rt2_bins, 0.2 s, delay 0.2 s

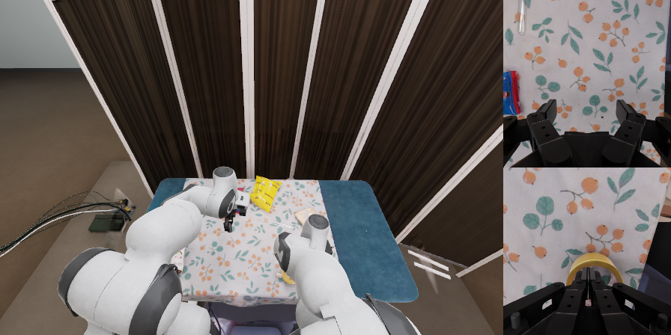R 280 -220 116, 0 0 -100, -99 -16 0, 1. L 401 108 221, -3 -1 -100, -99 10 3, 71. Camera -122 -11 1104, 71 3 -71, 3 -100 -1

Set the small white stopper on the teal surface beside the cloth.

0 119 158 127 110 126 129 158 128 128 128 128 128 128 42
